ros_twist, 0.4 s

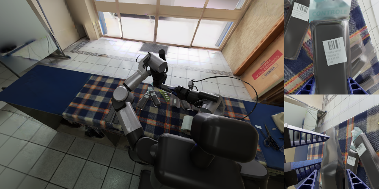R 449 123 194, 57 75 -34, 11 -48 -87, 40. L 489 184 174, 29 -19 -94, 82 -45 35, 42. Camera -103 195 800, 60 15 -79, 24 -97 0

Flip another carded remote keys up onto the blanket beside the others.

right_twist: {linear: {x: 0.003, y: 0.003, z: 0.000}, angular: {x: 0.00, y: 0.00, z: 0.00}}
right_gripper: {position: 0.000}
left_twist: {linear: {x: 0.000, y: 0.000, z: 0.000}, angular: {x: 0.00, y: 0.00, z: 0.00}}
left_gripper: {position: 0.000}
